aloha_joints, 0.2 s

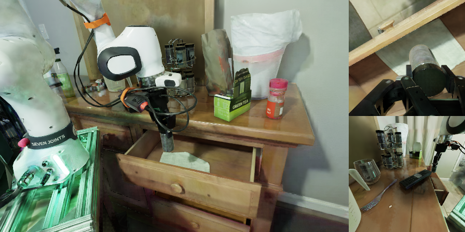R joints -7 -4 2 -171 -6 173 -18, 338 -24 -8, 10 0 -100, -32 95 -3, 44. Camera 218 -583 345, 24 86 -46, 94 -32 -9
[-0.130, -0.068, 0.032, -2.987, -0.106, 3.014, -0.314, 0.51]

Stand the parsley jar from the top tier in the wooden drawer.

[-0.081, 0.124, -0.068, -2.926, -0.328, 3.146, -0.137, 0.05]
